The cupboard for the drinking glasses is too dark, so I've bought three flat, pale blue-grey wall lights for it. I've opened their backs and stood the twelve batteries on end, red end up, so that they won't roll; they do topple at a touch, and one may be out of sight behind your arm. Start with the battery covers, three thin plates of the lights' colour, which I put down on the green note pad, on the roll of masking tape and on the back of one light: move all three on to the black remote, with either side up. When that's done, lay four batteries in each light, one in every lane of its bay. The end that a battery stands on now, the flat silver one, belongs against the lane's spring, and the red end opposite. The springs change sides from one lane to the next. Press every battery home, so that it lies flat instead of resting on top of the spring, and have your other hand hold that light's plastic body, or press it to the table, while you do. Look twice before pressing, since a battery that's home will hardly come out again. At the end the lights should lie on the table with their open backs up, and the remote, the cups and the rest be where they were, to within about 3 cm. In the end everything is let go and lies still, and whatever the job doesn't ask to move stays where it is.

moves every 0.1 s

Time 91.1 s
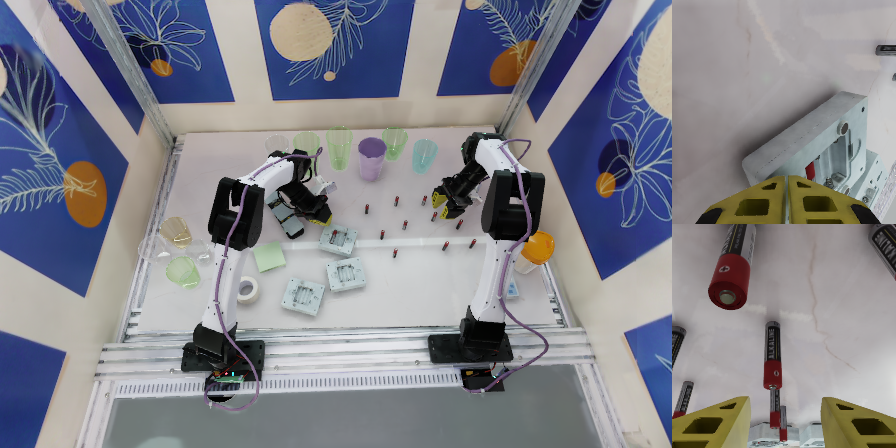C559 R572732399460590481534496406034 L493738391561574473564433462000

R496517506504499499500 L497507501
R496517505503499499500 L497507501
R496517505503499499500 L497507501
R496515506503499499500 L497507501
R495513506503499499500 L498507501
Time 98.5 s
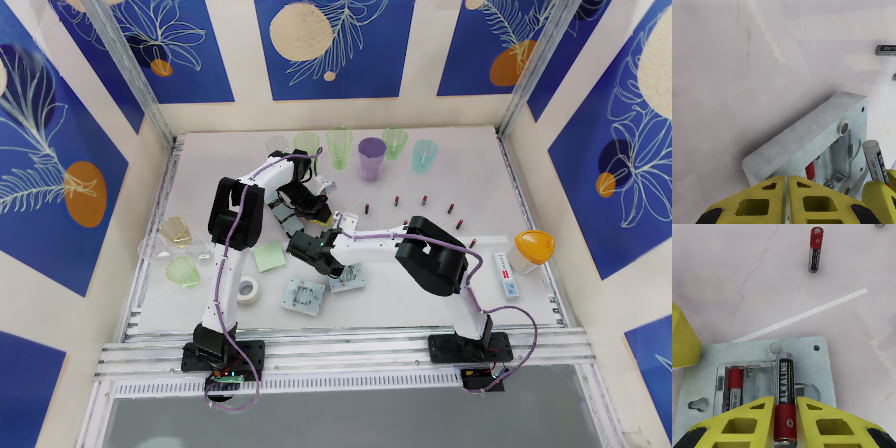C559 R504732380523565572593506464009 L493738391561574473564433462000

R489488510511500504492 L497507501
R490489509510500504492 L497507501
R491490509509500503492 L497507501
R491490508509500503492 L497507501
R492491507508500503492 L497507501
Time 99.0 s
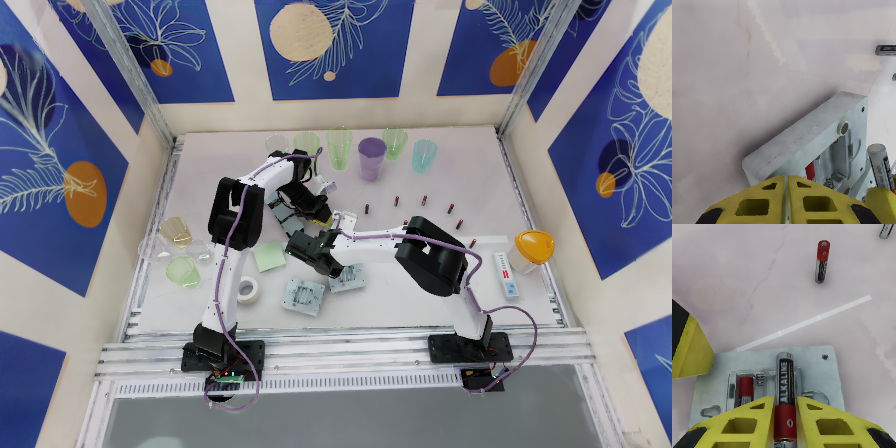C559 R503730381523562575593508465009 L493738391561574473564433462000

R493494505506500503492 L497507501
R496497503504500502492 L497507501
R498499502 L497507501
L497507501
R501502499 L497507501
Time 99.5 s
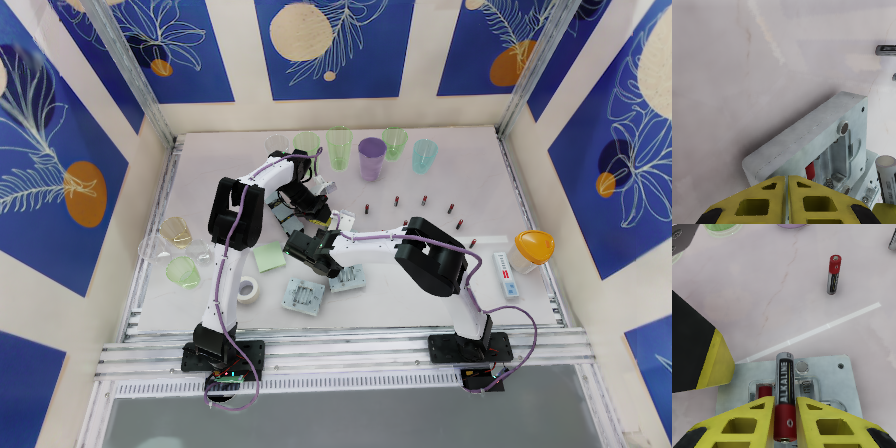C559 R501729383521559578593513465009 L493738391561574473564433462000

R501502499 L497507501
R501502499 L497507501
R501502499 L497507501
R501502499 L497507501
R501502499 L497507501
R501501499 L497507501
R501501499 L497508501
R498505498 L497507501
R495509498500499501492 L497507501
R493512498 L497507501
R493511498 L497507501
R494510499 L497507501
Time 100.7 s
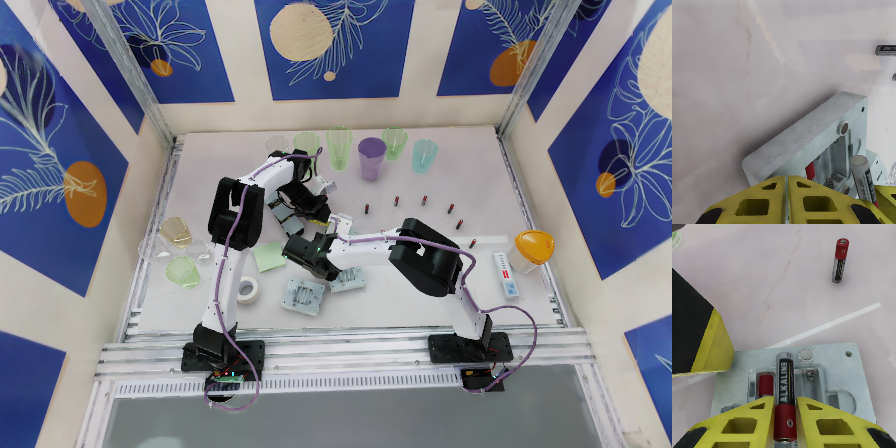C559 R500732382521559578594511467009 L493738391561574473564433462000

R495507499 L497507501
R496506500 L497507501
R497505500 L497508501
R497505501 L497507501
R498507501 L497507501
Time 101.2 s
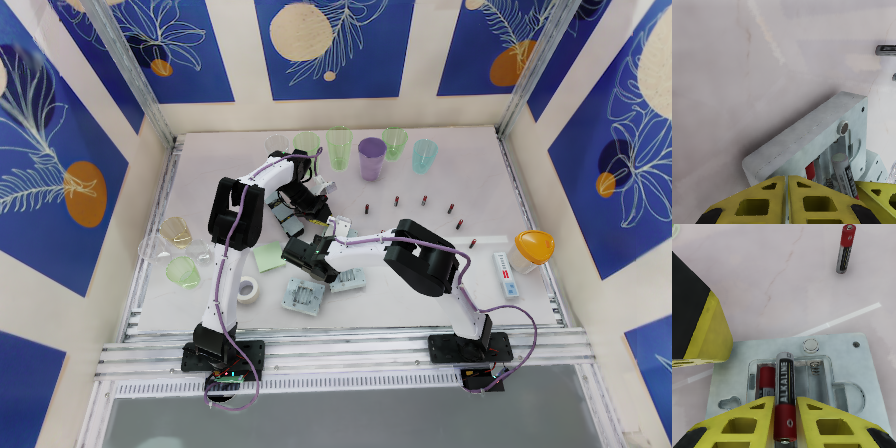C559 R499735382521559578594511467009 L493738391561574473564433462000

R498505500 L497507501
R500504500 L497507501
R500502500 L497507501
R500502499 L497507501
R501502499 L497507501
R501502499 L497507501
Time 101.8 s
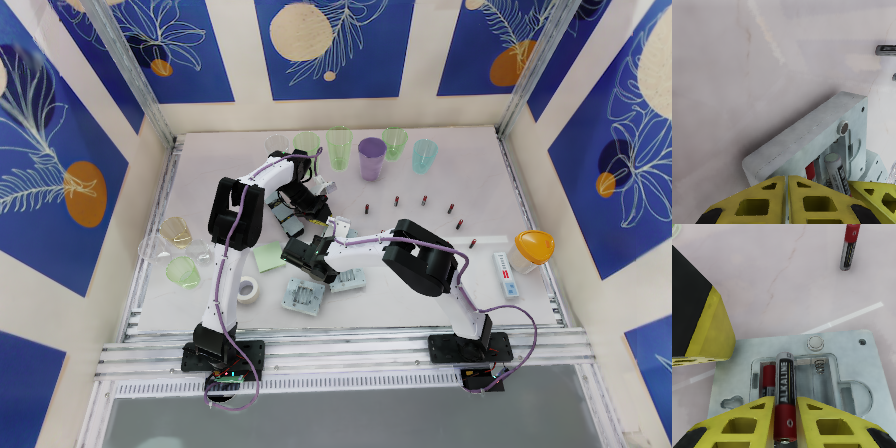C559 R498735382520559578594512467009 L493738391561574473564433462000

R501502499 L497507501
R501502499 L497507501
R501502499 L497507501
L497508501
L497507501
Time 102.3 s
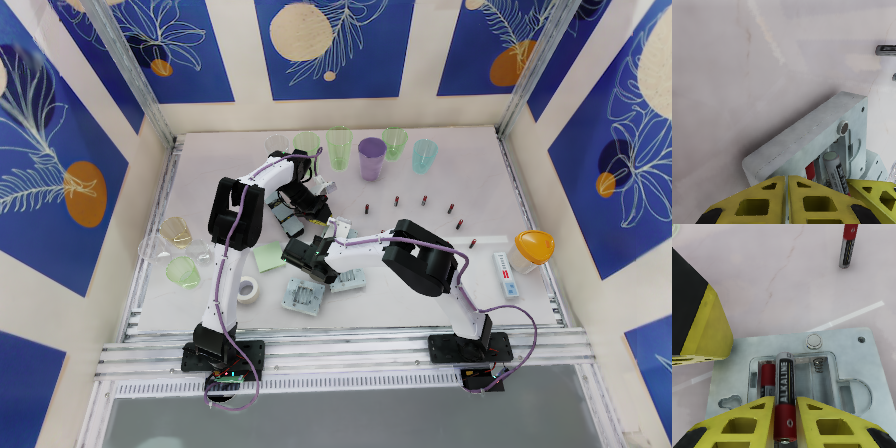C559 R498736382520559578593513466009 L493738391561574473564433462000

L497507501
L497507501
R500500500499499500514 L497508501
R500500500499499500505 L497507501
L497507501
L497507501
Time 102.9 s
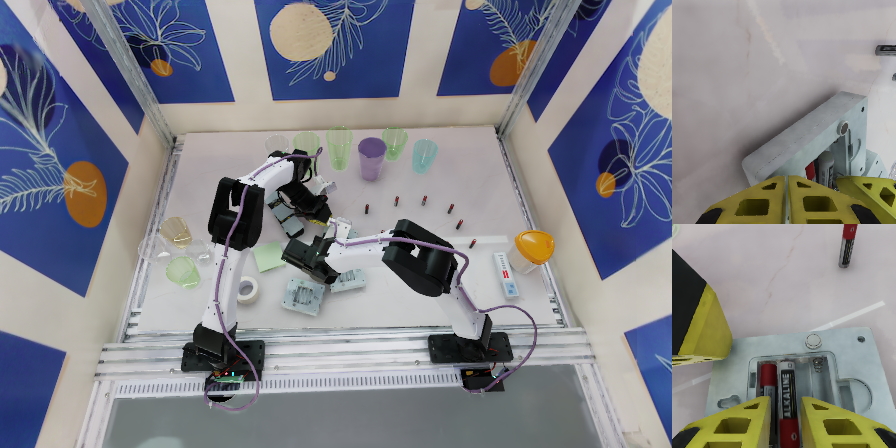C559 R499736382520558579593513466014 L493738391561574473564433462000

L497507501
L497507501
L497507501
R500495500 L497508501
R500491500 L497507501
R500487500 L497507501
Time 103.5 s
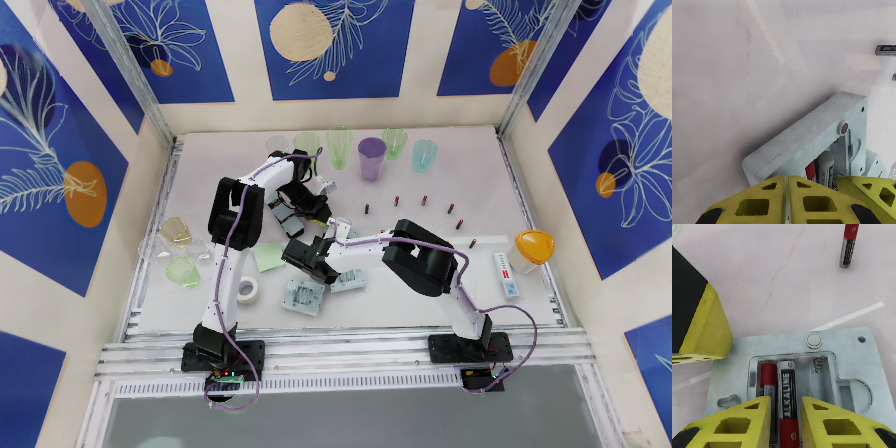C559 R499736382520559579594512467014 L493738391561574473564433462000

R499483500 L497507501
R499481501498498501500 L497507501
R499479501497496501500 L497507501
R499478502494491500500 L497507501
R501478504492486500500 L497507501
R501482506490482500500 L497508501
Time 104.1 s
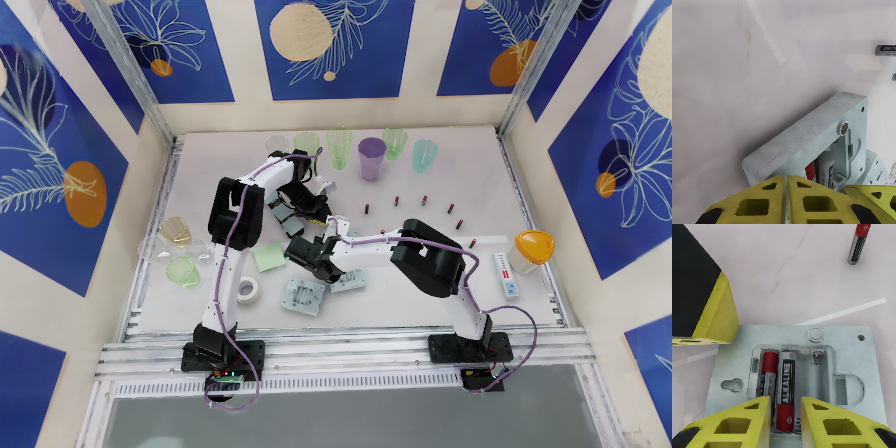C559 R499735380514565575597507476014 L493738391561574473564433462000

R499485510489479501500 L497507501
R495487511489479502500 L497507501
R492489510490478502500 L497507501
R490491508493482503500 L497507501
R490492507495486504500 L497507501
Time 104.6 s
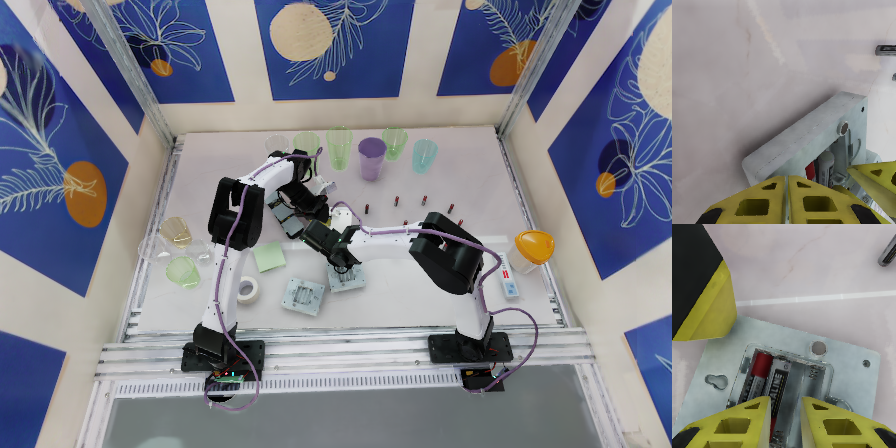C559 R500736381501576565600501498014 L493738391561574473564433462000

R491489506498491505500 L497507501
R492488505499494505500 L497508501
R494488505500497505500 L497507501
R495487505501499505500 L497507501
R497487506502500505500 L497507501
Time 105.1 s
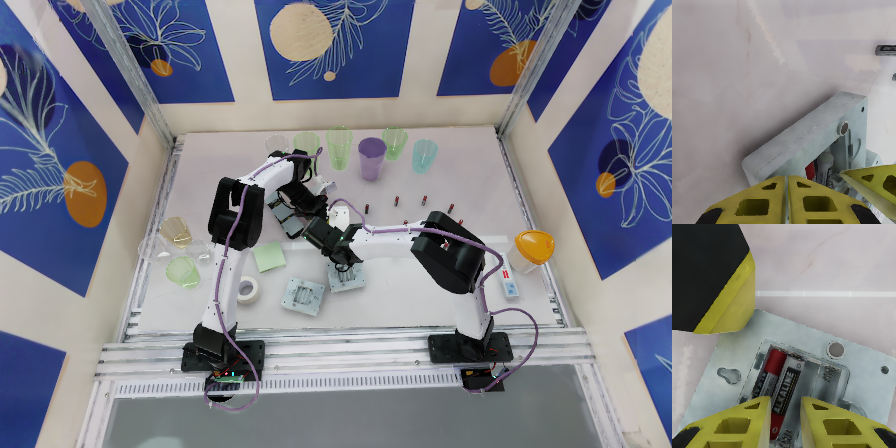C559 R498737381497578563600501504014 L493738391561574473564433462000

R497486506502500505500 L497507501
R498486506502501505500 L497507501
R497487506502501504500 L497507501
R497491504502501503500 L497508501
R498496502 L497508501
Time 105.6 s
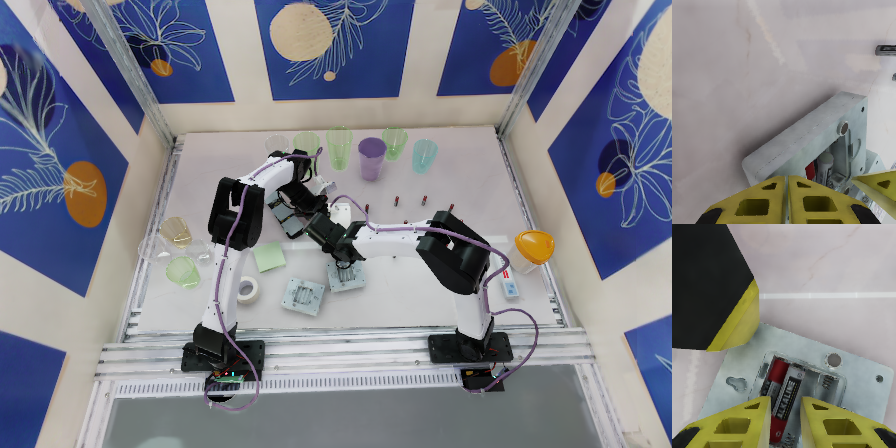C559 R498734382494577563600504504014 L493738391561574473564433462000

R498498502 L497508501
R498498501 L497507501
R499499501 L497507501
L497507501
L497507501
L497507501
L497508501
R500499502500500500494 L497508501
R501500504500500500494 L497507501
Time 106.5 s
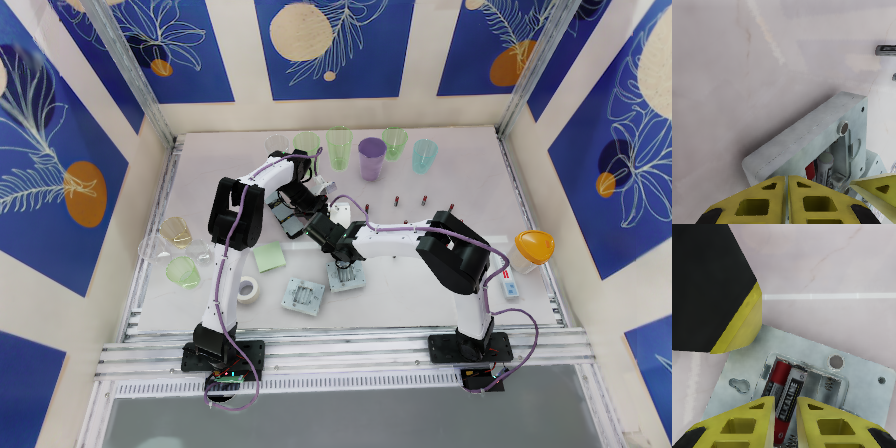C559 R498734383494577564600505504008 L493738391561574473564433462000

R502501508 L497507501
R502502511 L497507501
R501503510 L497507501
R499504508 L497508501
R497505505 L497508501
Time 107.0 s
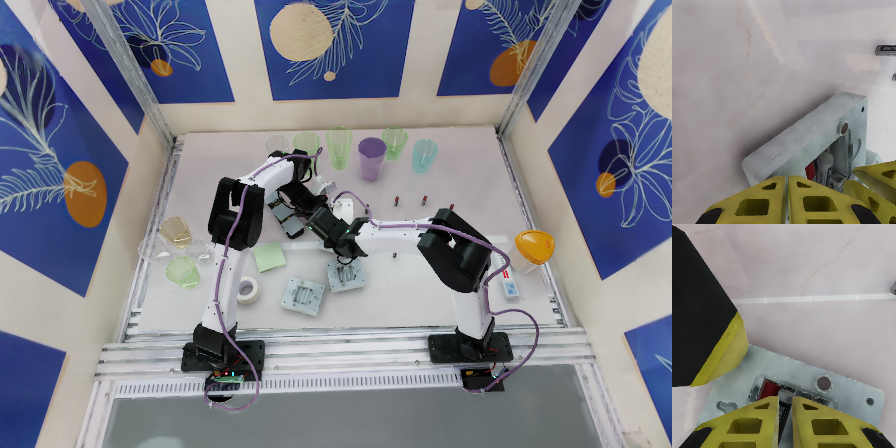C559 R500733386494576564600506502006 L493738391561574473564433462000

R496507503 L497508501
R496508502 L497507501
R497510501 L497507501
R498512500 L497507501
R499514499498499498500 L497507501
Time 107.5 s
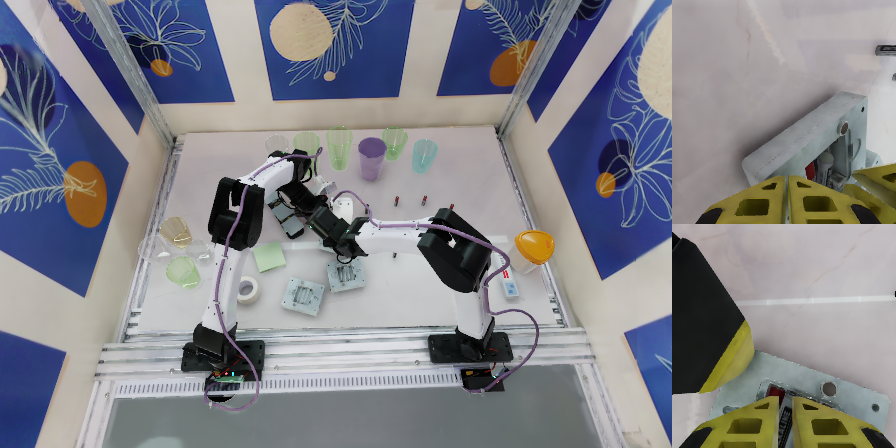C559 R499733387493576565600507503006 L493738391561574473564433462000

R502520497497498496500 L497508501
R505525494495498495500 L497507501
R511536488491498492500 L497507501
R517547482488497489500 L497507501
R521552479486497487500 L497507501
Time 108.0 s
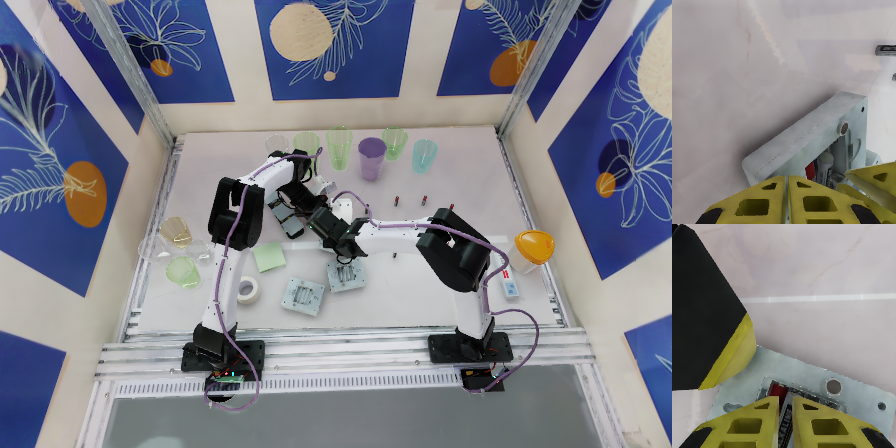C559 R499735386492577563600507504006 L493738391561574473564433462000

R524553477485497485500 L497507501
R522544480487498487500 L497508501
R521544480487498487500 L497507501
R512527491493499492500 L497507501
R502510501500500497500 L497507501
R502511500499500497500 L497507501
R502512500499500497500 L497507501
R503512500499500496500 L497507501
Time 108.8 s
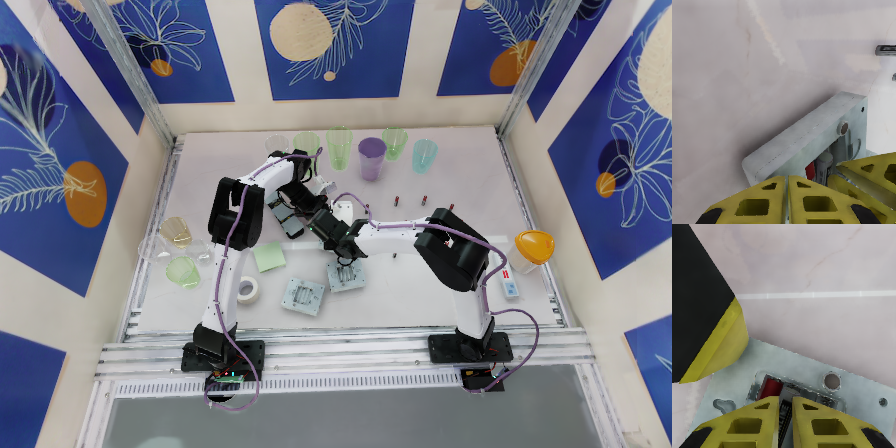C559 R499736385492577563600507504006 L493738391561574473564433462000

R503512500499500496500 L497507501
R503512499499500496500 L497507501
R503512500499500496500 L497507501
R503512500499500496500 L497508501
R503512500499500496500 L497508501
R503511499499500497500 L497507501
R504510498499499497500 L497507501
R504510497498499497500 L497507501
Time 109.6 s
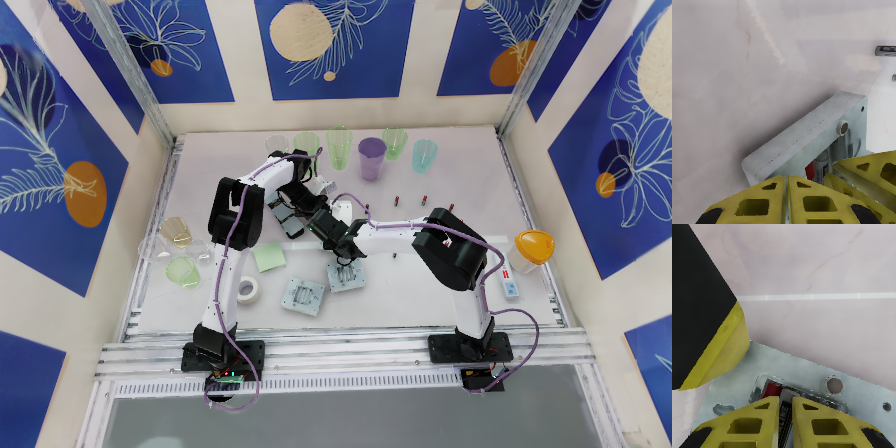C559 R499736386493577564600506504006 L493738391561574473564433462000

R504510497498499498500 L497507501
R504509497498500498500 L497508501
R503509496498500498500 L497507501
R503509496498500498500 L497507501
R503509496497500498500 L497508501
R503509496497500498500 L497508501
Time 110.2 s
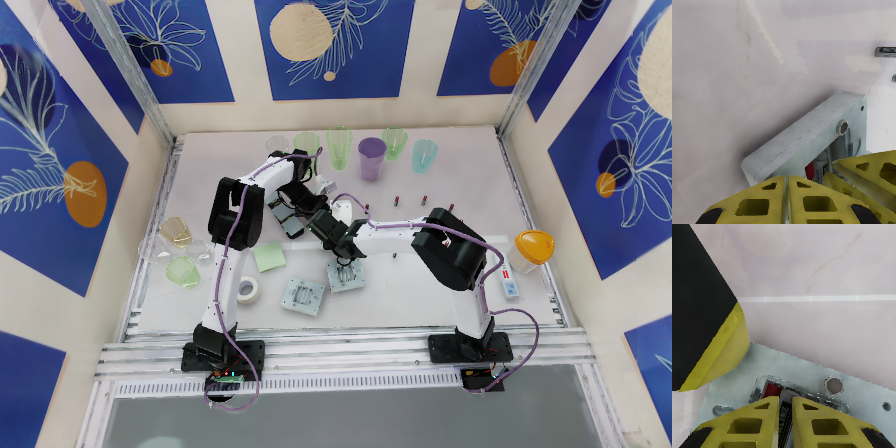C559 R499736386494576564600505504006 L493738391561574473564433461000

R503509496497500499500 L497508500
R503509496497500499500 L497507501
R502502498498500499500 L497507500
R501494500500500500500 L497508500
R501487500 L497508500
R501481500 L497508500
R501471500 L497507500
R501462500 L496508500
R514459505503500501500 L496508500
R528457509506500501500 L497508500
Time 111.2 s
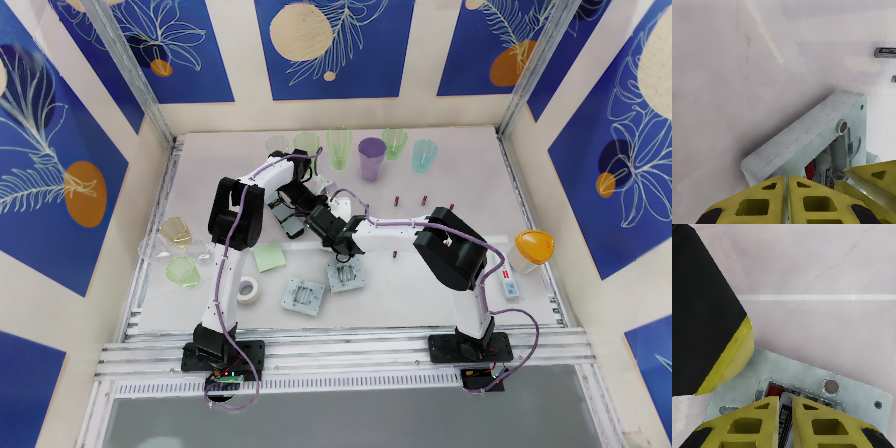C559 R500733387495577564600502504006 L493738391562574473564433461000

R538457511508500501500 L497508500
R544462512509499501500 L496508500
R541467514510498502500 L496508500
R537470514511497503500 L497507500
R535471516511497505500 L497507500
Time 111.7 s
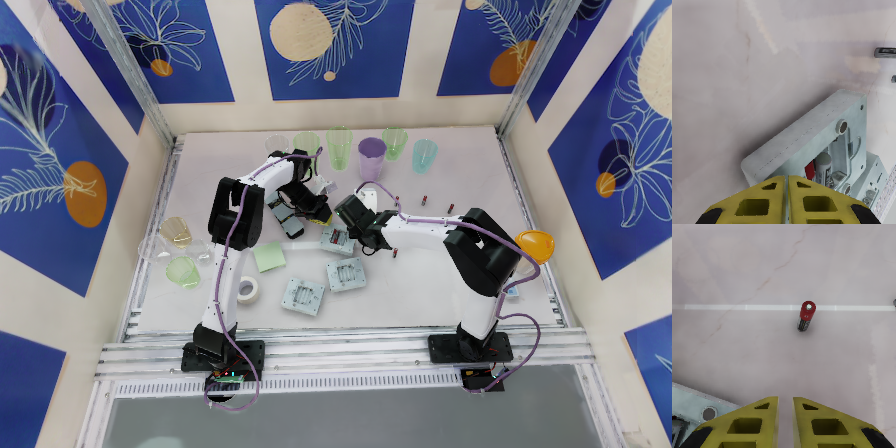C559 R519729392501574568600497503006 L493738391562574473564433461000

R533471517512496506500 L496508500
R530472517511496507500 L497508500
R529474517511495507500 L497508500
R527475517512494507500 L496508500
R526476516512494507500 L496508500
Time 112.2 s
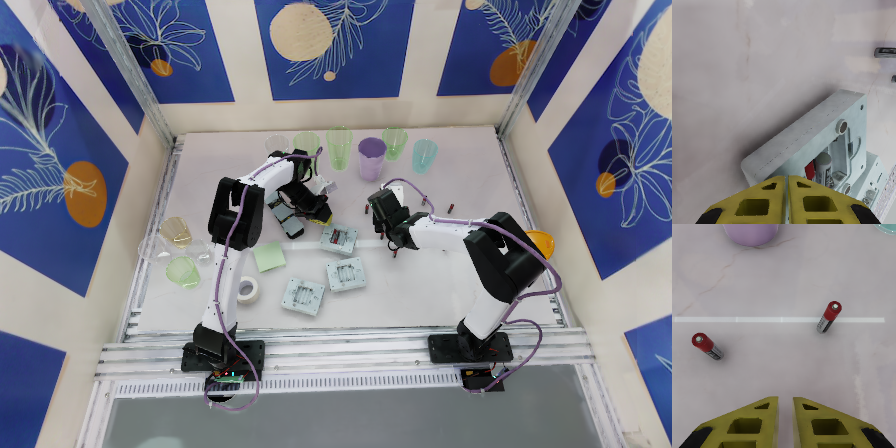C559 R537729398502570572600495501006 L493738391562574473564433461000

R526478516512494507500 L497507500
R525478518513493507500 L497508500
R524478518513493507500 L496508500
R524480518514493507500 L496508500
R522480519515492507500 L497508500
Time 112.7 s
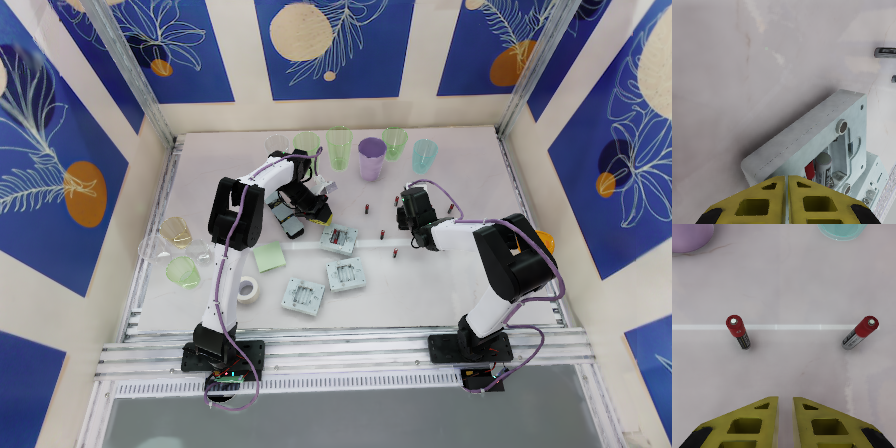C559 R554733403502567574600496501006 L493738391562574473564433461000

R519481518515492506500 L496508500
R508479516514492506500 L496508500
R503483514513492505500 L497508500
R500489512512492505500 L497508500
R503493509510493504500 L496507500
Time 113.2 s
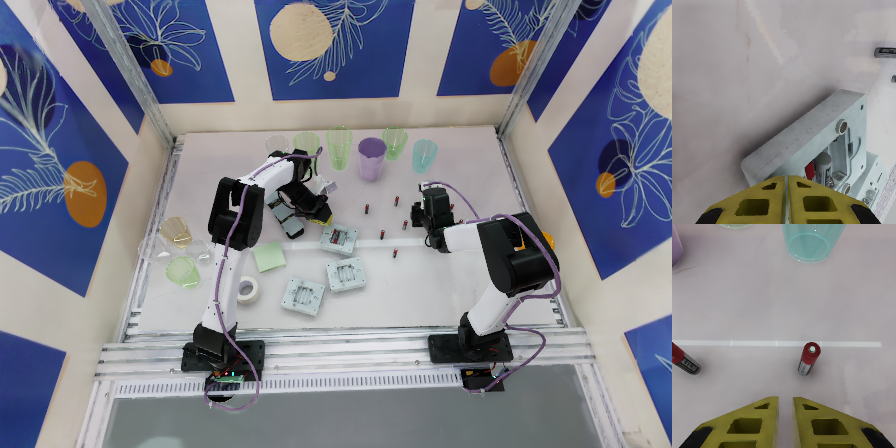C559 R563734408500561579600497503006 L493738391562574473564433461000

R503492508510494504500 L496508500
R500487509510494504500 L497508500
R497485509510494504500 L496508500
R497485508509495504500 L496508500
R497487507509495504500 L496508500
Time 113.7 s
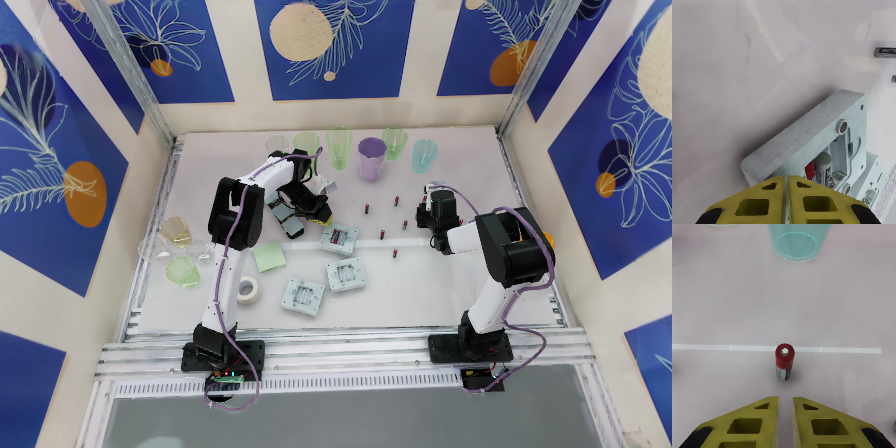C559 R566736409499558581600497504006 L493738391562574473564433461000

R498488506508495504500 L496508500
R498488505508495504500 L496508500
R496486504508496504500 L496508500
R493484504507496504500 L496508500
R492483504507495504500 L496508500
